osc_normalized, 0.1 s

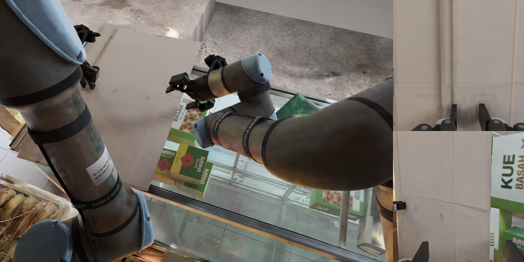R 529 245 52, -4 74 -67, 4 -67 -74, 88. L 509 562 25, 1 -6 -100, 6 -100 6, 29. Camera 5 -2 811, 49 17 -86, 32 -95 0

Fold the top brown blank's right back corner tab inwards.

[0.000, 0.000, 0.000, 0.000, 0.000, 0.000, -1.00, 0.000, -0.006, 0.000, 0.000, 0.000, 0.000, 0.32]
